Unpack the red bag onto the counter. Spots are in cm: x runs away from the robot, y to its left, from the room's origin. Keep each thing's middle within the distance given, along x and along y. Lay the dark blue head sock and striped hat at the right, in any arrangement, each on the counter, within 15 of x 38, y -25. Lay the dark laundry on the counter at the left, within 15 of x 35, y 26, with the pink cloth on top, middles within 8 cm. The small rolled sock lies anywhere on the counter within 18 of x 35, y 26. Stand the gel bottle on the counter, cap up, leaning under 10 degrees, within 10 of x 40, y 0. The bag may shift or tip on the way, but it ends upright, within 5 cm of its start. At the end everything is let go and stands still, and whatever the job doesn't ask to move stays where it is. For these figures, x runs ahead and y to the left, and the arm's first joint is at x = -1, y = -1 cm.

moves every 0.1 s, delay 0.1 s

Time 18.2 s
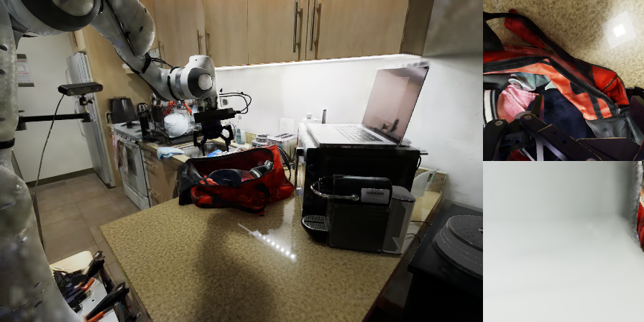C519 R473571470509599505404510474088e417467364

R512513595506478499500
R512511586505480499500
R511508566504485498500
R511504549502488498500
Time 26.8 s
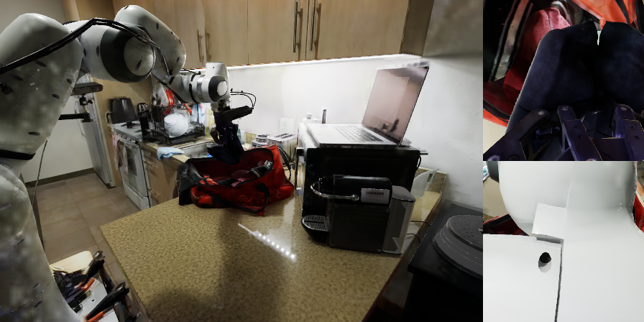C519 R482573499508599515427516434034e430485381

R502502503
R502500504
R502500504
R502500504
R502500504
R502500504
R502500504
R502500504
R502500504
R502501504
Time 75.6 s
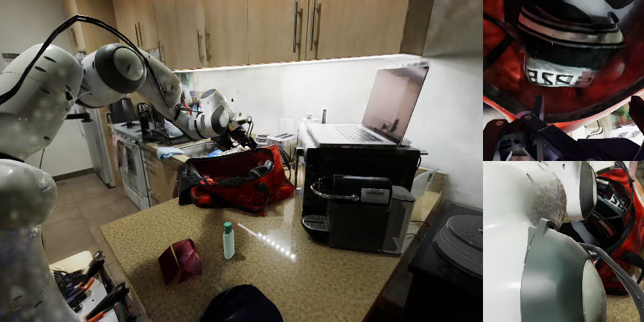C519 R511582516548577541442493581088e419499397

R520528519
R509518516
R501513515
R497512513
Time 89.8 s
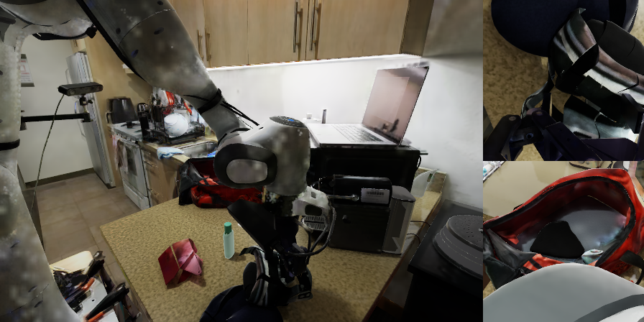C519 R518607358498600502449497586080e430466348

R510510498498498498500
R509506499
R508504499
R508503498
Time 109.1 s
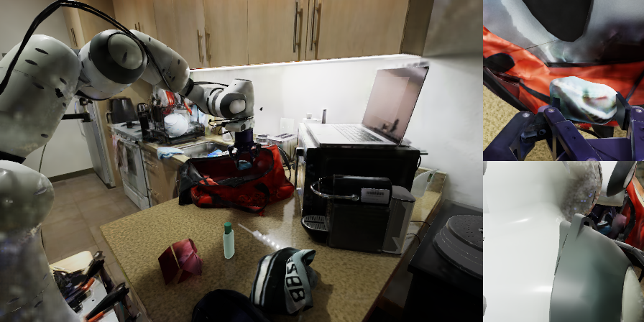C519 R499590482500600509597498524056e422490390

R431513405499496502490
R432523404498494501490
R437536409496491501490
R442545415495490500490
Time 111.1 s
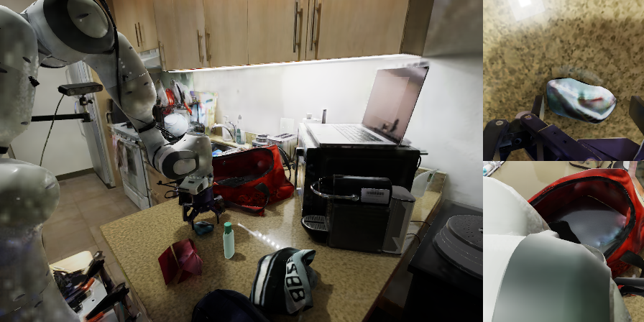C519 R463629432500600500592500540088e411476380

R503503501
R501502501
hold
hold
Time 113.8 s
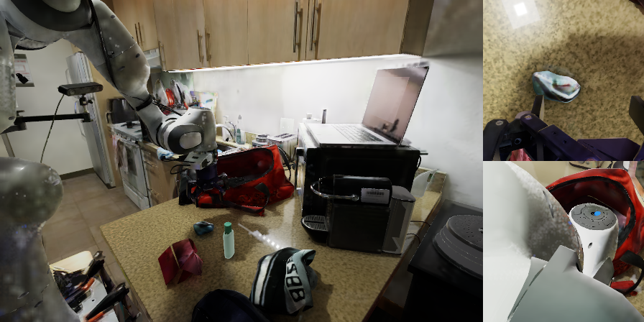C519 R468606440499600506592499540088e408468369

R546465563508500505500
R550478571508500506500
R552488577508499506500
R553495581508499505500
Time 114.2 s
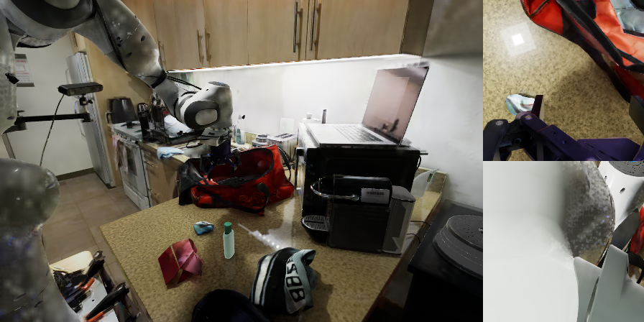C519 R479589457494598519592498539088e412469369

R546509580507499505500
R539519577505499504500
R527535569502499503500
R517546563
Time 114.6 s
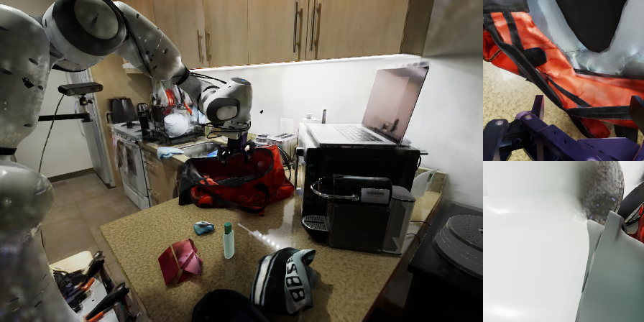C519 R491587478490595529592498539088e420479381

R509553556
R504555550498499502500
R502546540497500502500
R503537530498501502500
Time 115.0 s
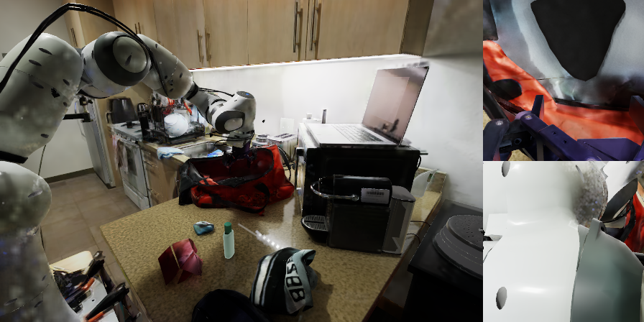C519 R493599493489595530591498541088e425493391

R503523519498502502500
R503513511498502502500
R502508506498502502500
R500506504498502503500
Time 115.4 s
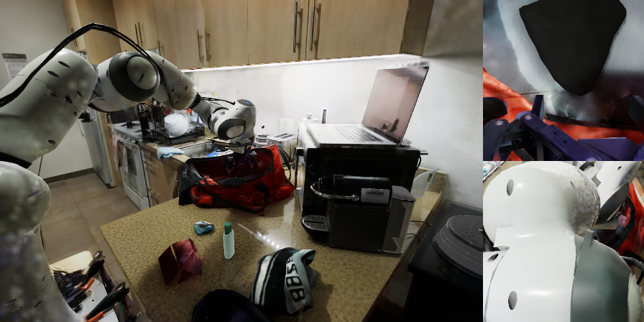C519 R494605499489595530591497541088e427501395

R499507502498502503500
R498508502497502503500
R499509502498501502500
R501508503
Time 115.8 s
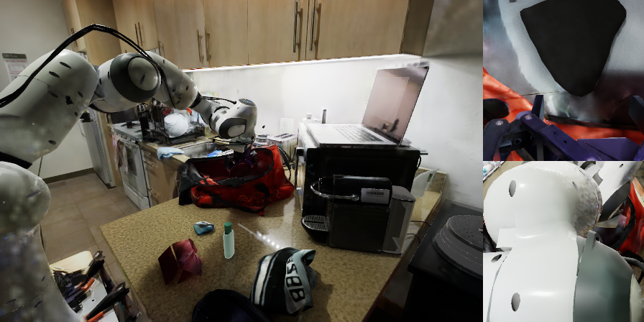C519 R494605499488595529591500540088e428502395

R501506502
R501502500
hold
R500497499
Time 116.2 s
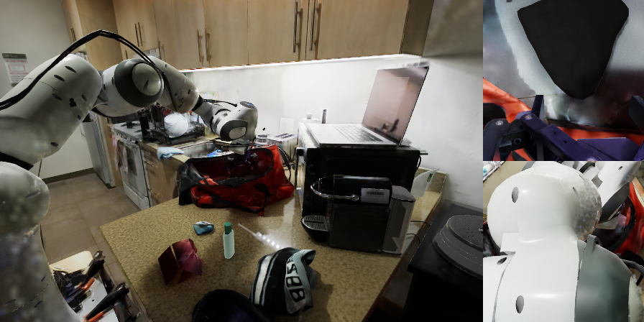C519 R494607500487595528592500540088e428505396

R500497498
R500498498
R499498497
R499499497
R499499497
R499499497
R499499497
R499499498
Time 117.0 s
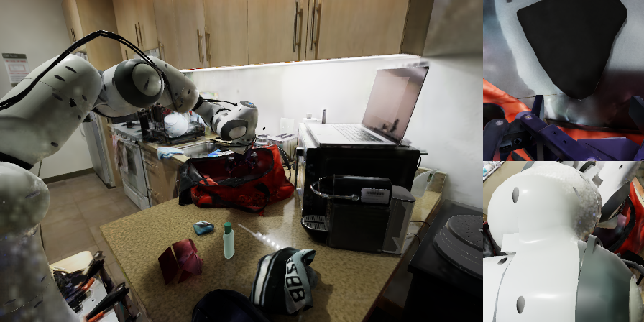C519 R494607500487595528592500540088e428505396

R499498498
R499498498
R498498498
R498498498
R498499498
R498499498
R499500498
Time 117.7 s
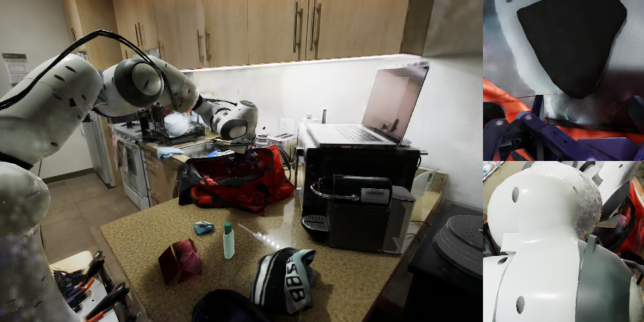C519 R494606500487595528592500540088e428504396

R499500498
hold
hold
hold
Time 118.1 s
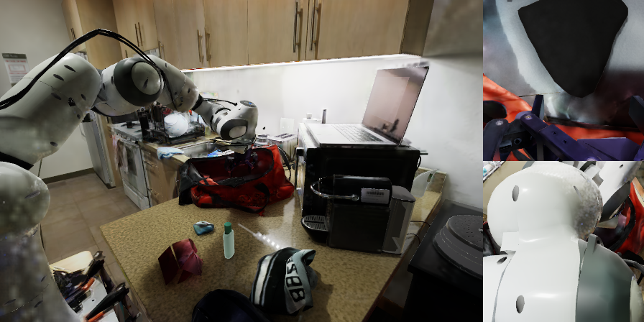C519 R494606499487595528592501540088e428504396

hold
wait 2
R504512495
R507523489500499499500
R508537490
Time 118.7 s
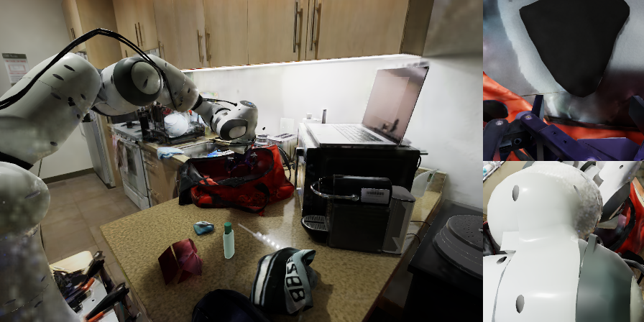C519 R494607498487595528592501540088e428504396

R508548494
R508547500
R508544505502499498500
R508538508503499498500
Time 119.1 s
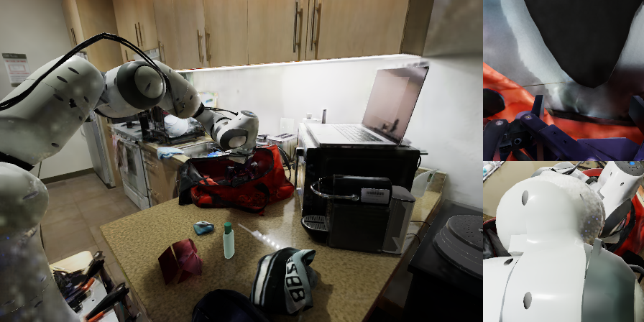C519 R494617494486596525591502540088e429506396

R509532510503499499500
R509527512504499499500
R510525513504499499500
R510521517505499499500
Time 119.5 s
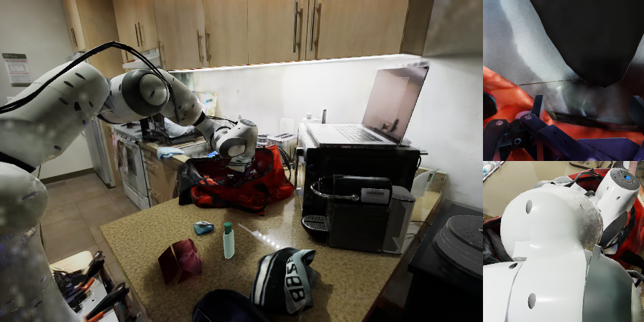C519 R493625493486596524591503541088e430510398

R509519520505500499500
R508517522505500499500
R506517523504500499500
R505515523504500499500
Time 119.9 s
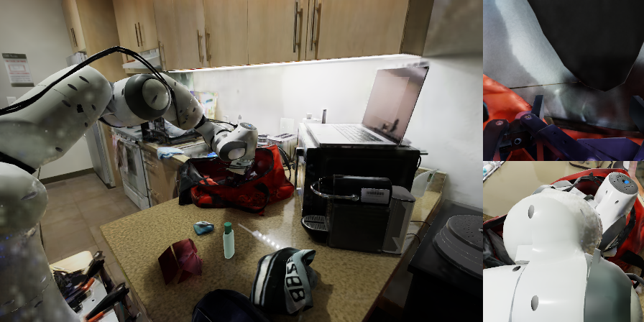C519 R493628494487596524591502541088e431512398

R503515523504500500500
R502514522504501500500
R501513522504501500500
R500512522503501500500
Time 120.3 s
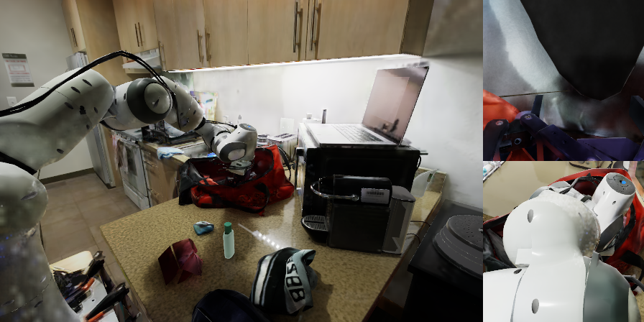C519 R493629496487596525591501542088e431514399

R500512522503501500500
R501512520503501500500
R502512517
R503511515
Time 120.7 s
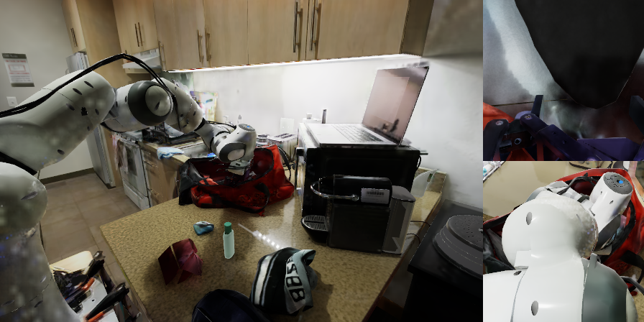C519 R492629498487596526591501542088e431515399

R503511514
R503511514
R503511513
R503510513
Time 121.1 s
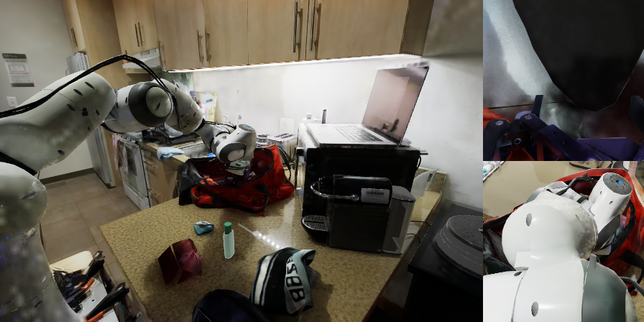C519 R492630499487596526591501542088e431516400

R503507511
R504504510
R504500509
R504499507
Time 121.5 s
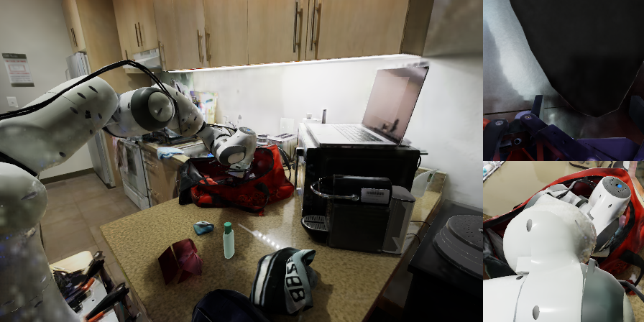C519 R492632500486595527591501541088e431519400

R503499504
R503499503
R503499503501500499478
R503499503501500499478
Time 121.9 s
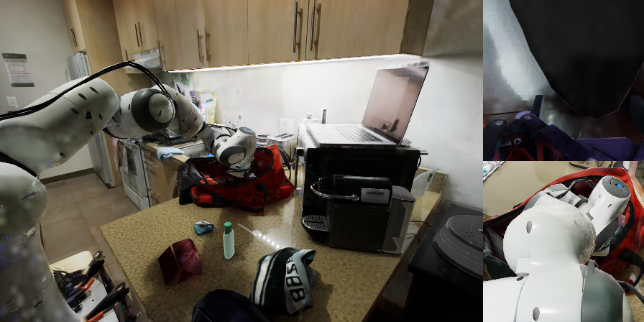C519 R492632501487595527591501541088e431520400

R503499503501500499478
R501500502500500499482
R501501502500500499483
R501501502500500499483
R501501502
R501501502
R501501502
R501501502
R501501502
R501501502
R501501502
R501501502
R501501502
R501501502
R501501502
R501501502
R501495503
R500489504
R500480504
R499471505
R499459507498500498490
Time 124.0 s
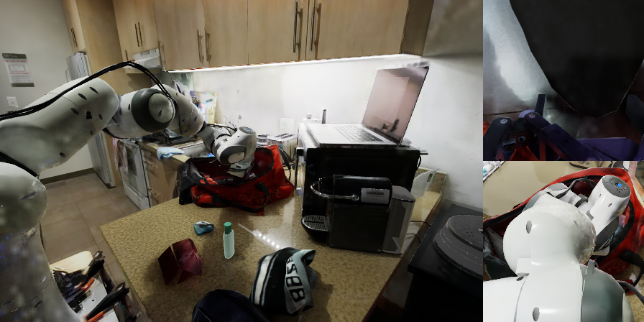C519 R493632501487595528591501541083e431520401

R498449507495500496490
R497440503488497491490
R497436497482493486490
R497435490477490481490
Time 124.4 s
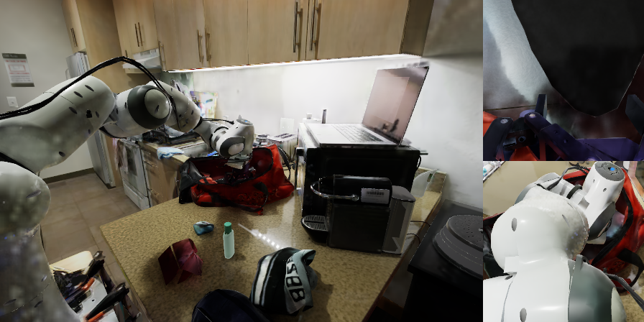C519 R492624503491597521591499542083e428518402

R498437485474488478490
R501442480473486475490
R505445477473485474490
R510450475474486472490
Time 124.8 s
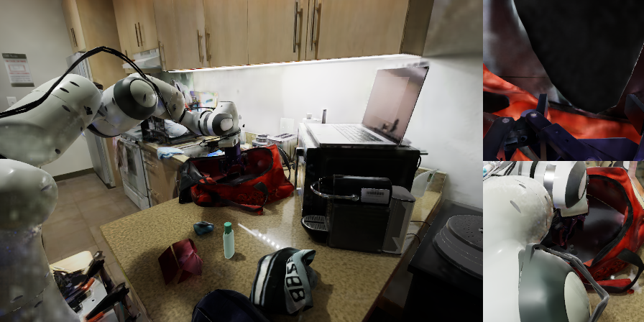C519 R489610501511599497583493555081e419516404

R514453474474487471490
R517457476476489471490
R518459479478491472490
R520457482483493476490
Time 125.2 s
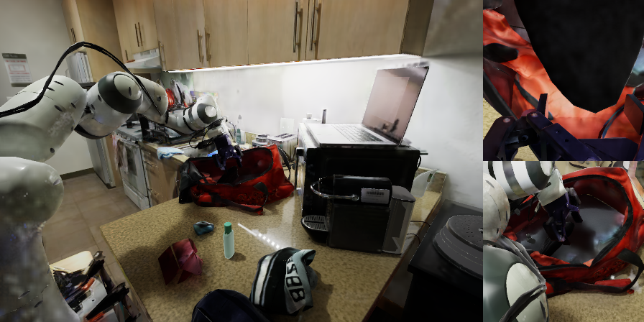C519 R489600496538590477571488569080e410516407

R521454483487495480490
R522444483491498486490
R523435482495500491490
R521426481497501495490
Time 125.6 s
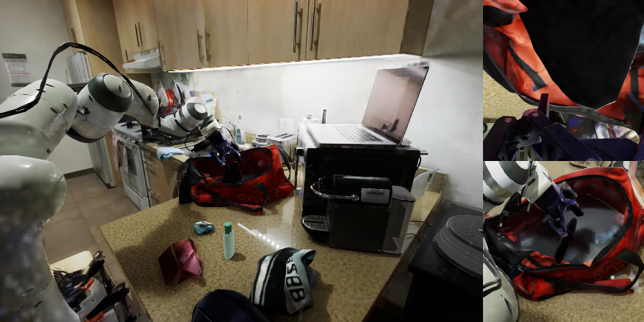C519 R491592494554579470564484575078e404516407

R519420480498502498490
R515418477498502499490
R512419475498502500493
R509441477
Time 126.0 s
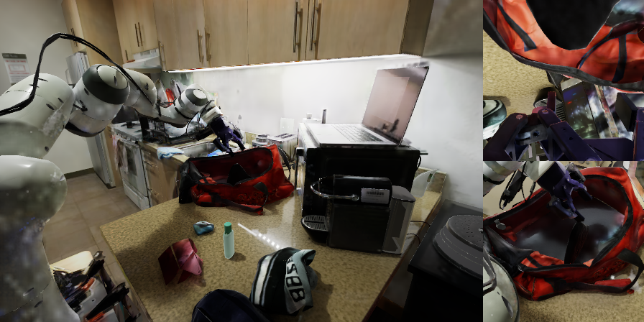C519 R495574492556576469565482574065e404511406

R507462480
R500500500500500500500
R500500500
hold
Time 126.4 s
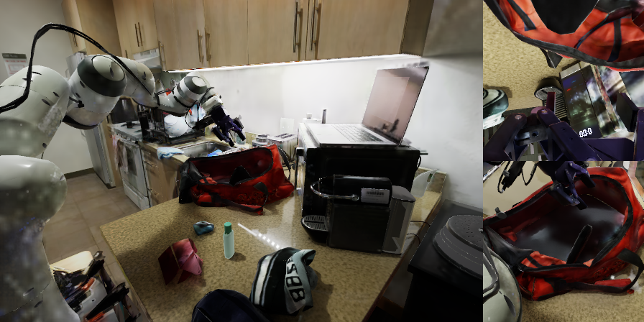C519 R495566491555578469566482573066e404507404

R505493498
R508489496
R509488495
R509489494
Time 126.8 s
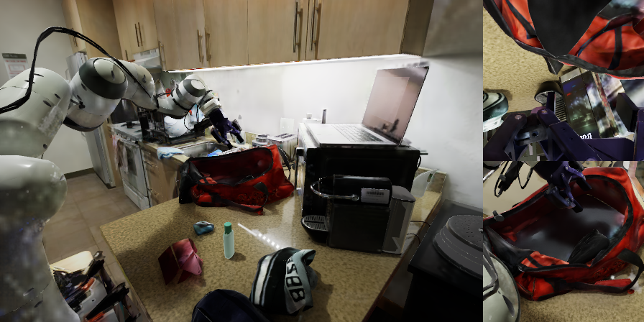C519 R493568492555577469565483574066e404508405

R509489493
R508490493
R507491494
R503492495
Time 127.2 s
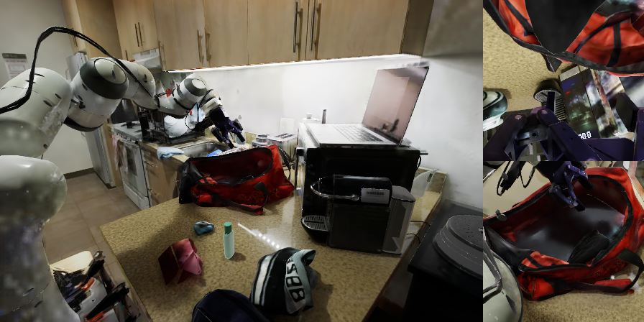C519 R495567492556577469565482573066e405508405

R500494497
R497497497
R497499497
R496501497
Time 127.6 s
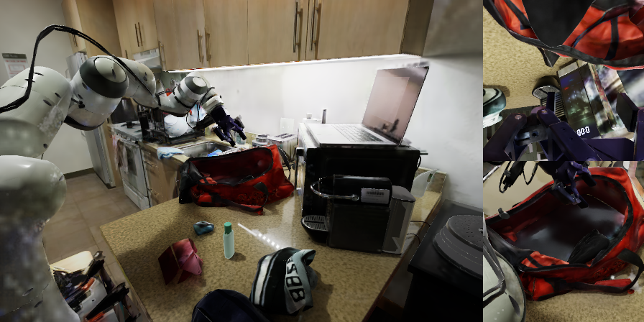C519 R497565491556577469565481573066e405508404

R496503498
R497503498
R497503498
R499502498
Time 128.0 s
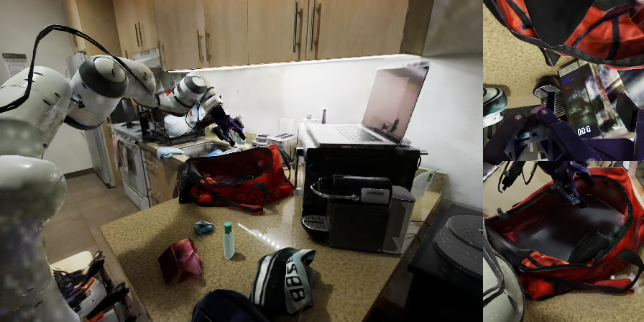C519 R496565491556577469566482573066e405507404

hold
hold
hold
hold
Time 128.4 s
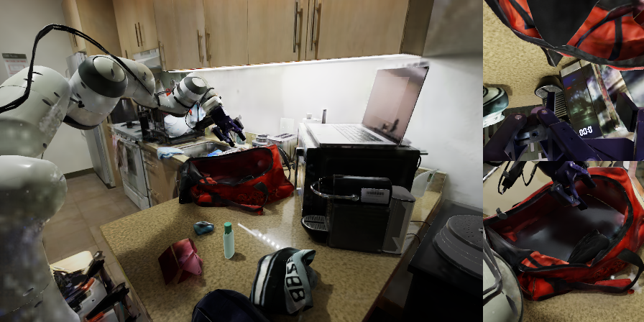C519 R496565490556577468566482573066e405507404

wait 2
R501501502
R501501502
R502502501500493503500
R503503501499486505500
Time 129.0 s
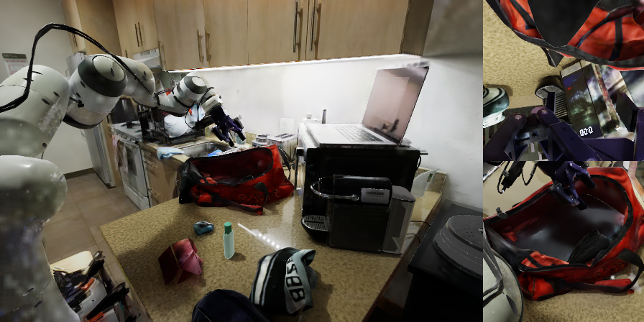C519 R495565491556577469566482573066e404506404

R504505499496477509506
R503505495494471511506
R502505493494467513509
R501505492494465514500
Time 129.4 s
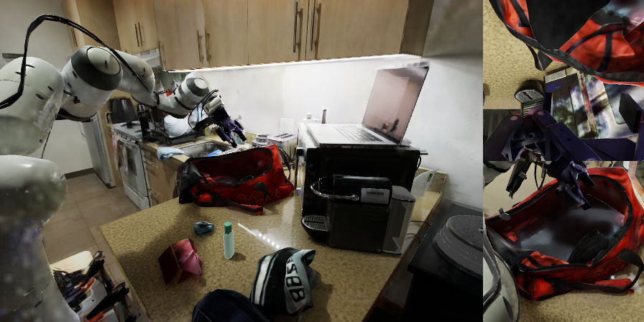C519 R498567493557580479548489587072e403500401

R501505491494464515507
R502505491493464515500
R505504492494464514513
R508504494494464514510
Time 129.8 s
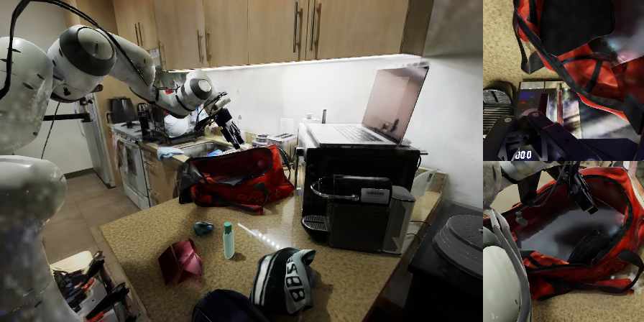C519 R497570492550586492514501599079e404490395

R510504495495464514509
R510505496495464514500
R510506496496465515500
R511507497496465515500
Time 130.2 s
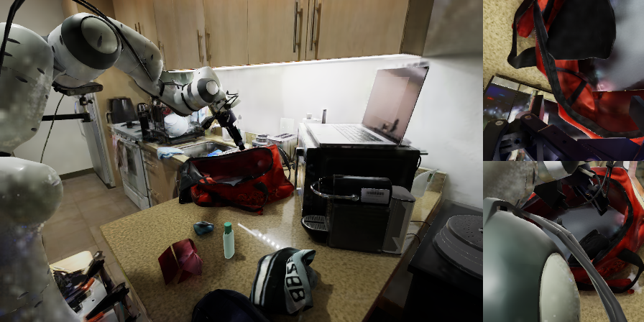C519 R498572490540592502475509596088e411485390

R513510497497466515500
R514512497497466515500
R516515498496466514500
R517516499495466514500
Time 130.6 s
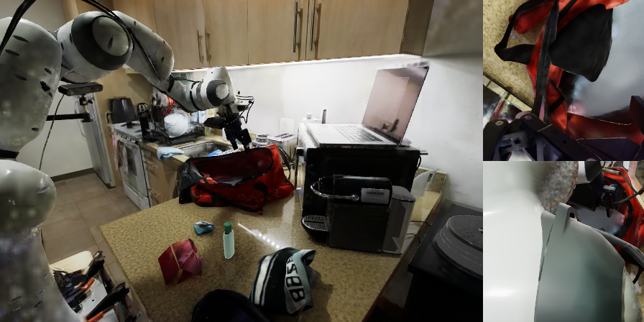C519 R499576489524597509440508579088e418484386

R517517501495466515500
R519520504495466515500
R522523506496469514500
R523526508496471514500
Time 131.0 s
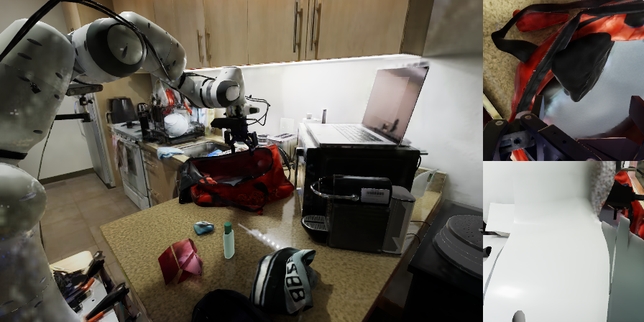C519 R499579486508599507414504551088e426487385

R522524509497478511500
R520520510499484510500
R517514510501491507500
R514509509501496505500
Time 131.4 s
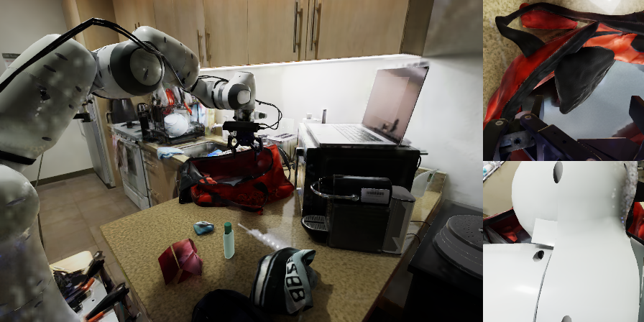C519 R501584486499600503404498529088e433495388

R513506507502499504500
R512504505502500504500
R512504504502501504500
R512505503501501504500
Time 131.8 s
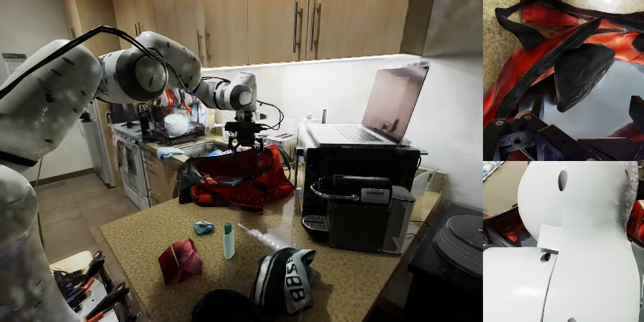C519 R502585487497600502403497526088e434498389

R513504504502501503500
R513501507
R510495510
R506488511502500498500
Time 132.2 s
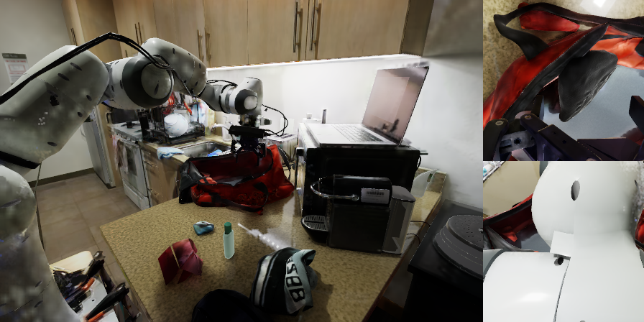C519 R504590486493600502404492527088e437501390

R502486509
R500488505
R499494501
R498499498
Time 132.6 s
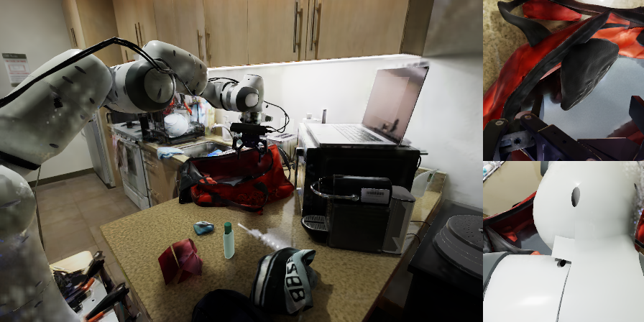C519 R505586489494600504404493526088e437503390

R499502497
R499502496
R500502496
R500502496
R500502496
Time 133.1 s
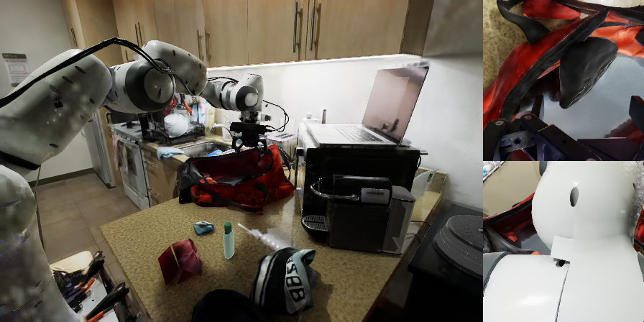C519 R505586489494600504404493526088e437503391

R499501497
R499500498
hold
R500498499
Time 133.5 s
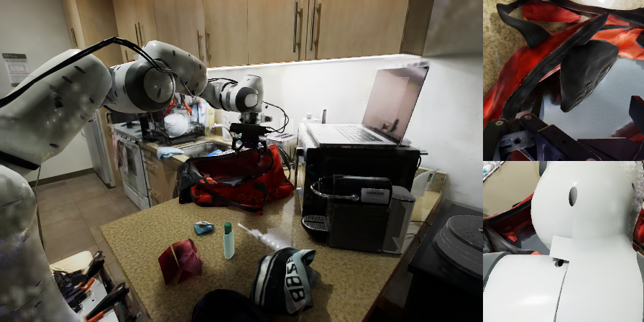C519 R505587488494600503404493527088e437503391

R500497500
R501497499
R503506504500501496500
R505515509498502493500
R506524512497503491500
R507531515496503489500
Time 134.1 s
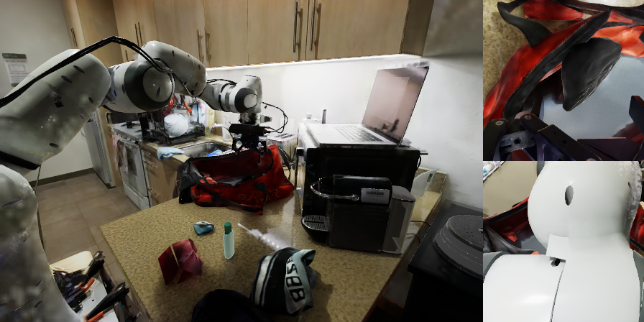C519 R505588489497600503404496529088e436504391

R508537514497502491500
R509539511498501494500
R510539507499500497500
R511537505
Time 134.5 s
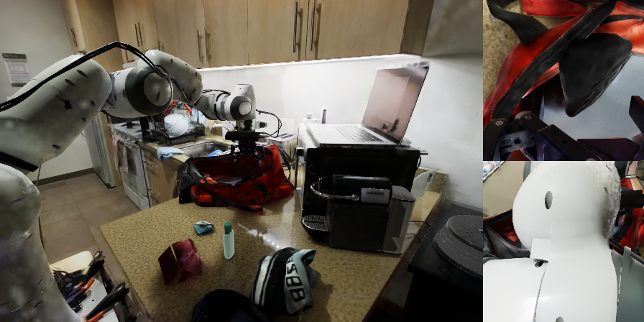C519 R504596491503600500405503531088e434507394

R511531505
R509527506
R508523506
R508521506
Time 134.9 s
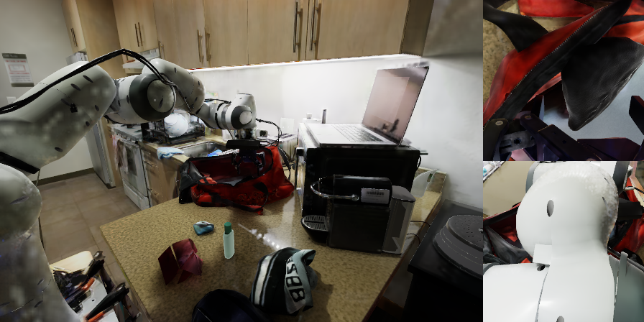C519 R505604491504600499405504531088e435510395

R507521506
R507522506
R507523506
R506523506
